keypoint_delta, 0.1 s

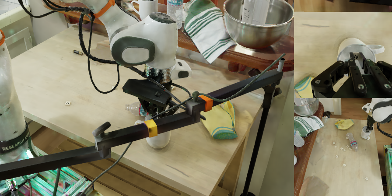R 29 717 831, -2 100 -2, -85 -1 53, 17. Camera 811, 0 60 80, 100 0 0

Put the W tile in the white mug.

R500514501512500500495500510
